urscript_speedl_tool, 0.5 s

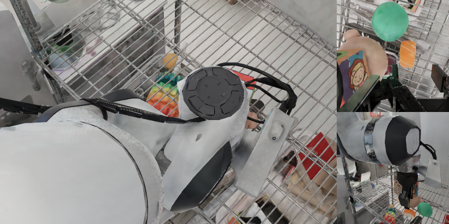R 84 743 298, 9 98 18, -48 20 -85, 53. Camera 837, 0 89 46, 100 0 0

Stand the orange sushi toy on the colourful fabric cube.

speedl(in_tool([-0.001, 0.000, 0.001, 0.00, 0.00, 0.00]), a=5)
rq_move(105)
